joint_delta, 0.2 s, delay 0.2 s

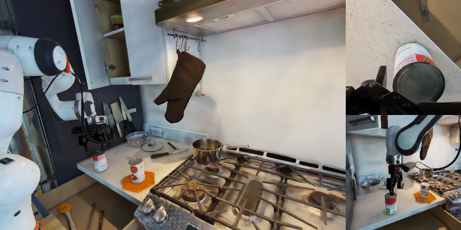R joints 20 17 23 -120 -10 136 6, 426 389 145, -1 -1 -100, -68 74 0, 88. Camera 0 -563 563, 76 61 -25, 61 -79 -8

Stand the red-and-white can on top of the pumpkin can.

R509578488521452553532500
